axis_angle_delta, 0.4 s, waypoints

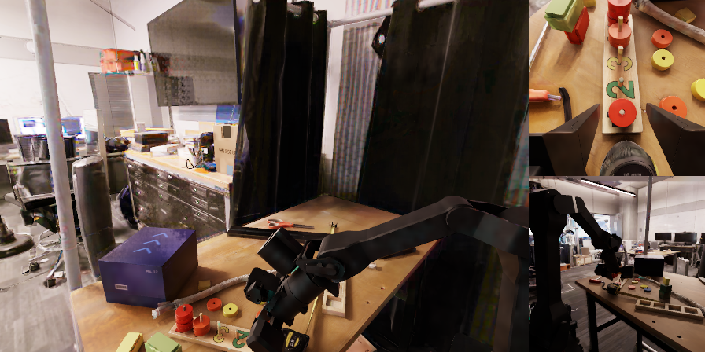R 412 104 45, 57 18 -80, 30 -95 0, 53. Camera 158 447 480, 54 -80 -25, -83 -56 -1

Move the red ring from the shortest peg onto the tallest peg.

position: 0.0 0.1 -1.3; rotation: -0.03 0.86 0.50 0.2; gripper: 5.3
